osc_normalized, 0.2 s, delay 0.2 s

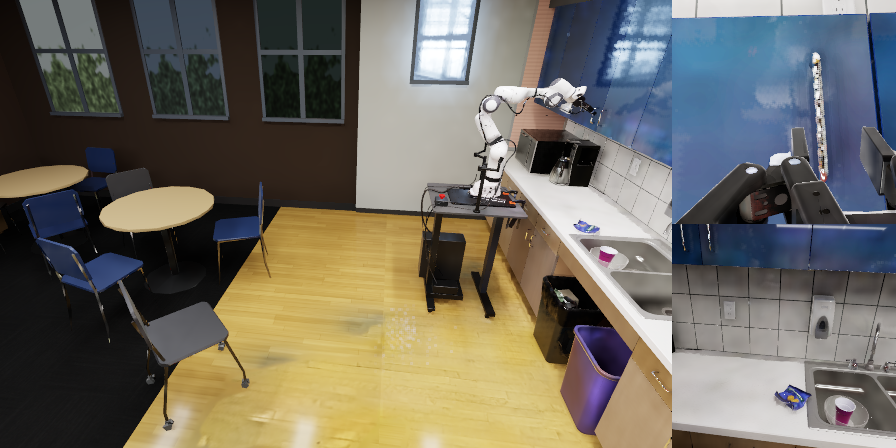R 549 -10 706, 83 0 -55, 0 100 0, 36. Camera -818 -2785 1165, -12 88 -45, 99 13 0

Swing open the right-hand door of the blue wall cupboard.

[0.067, -0.004, -0.048, 0.000, 0.000, 0.000, 0.17]
